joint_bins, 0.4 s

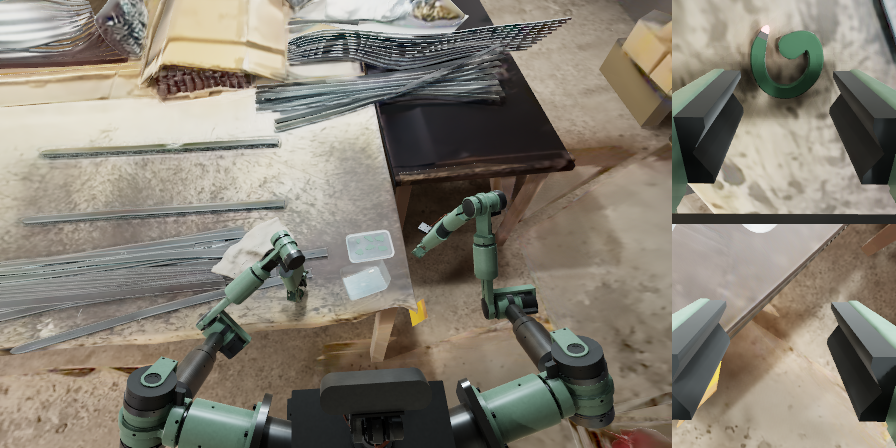R joints 142 -84 -78 -86 21 123 -31, 544 -253 132, 20 22 -95, 73 -68 0, 48. L joints 39 94 -56 -79 -40 111 -130, 459 166 27, -4 -7 -100, 93 -36 -1, 42. Camera -117 48 1321, 55 -1 -84, -6 -100 -2

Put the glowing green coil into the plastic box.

128 128 128 128 128 128 128 163 129 128 128 129 129 126 129 150
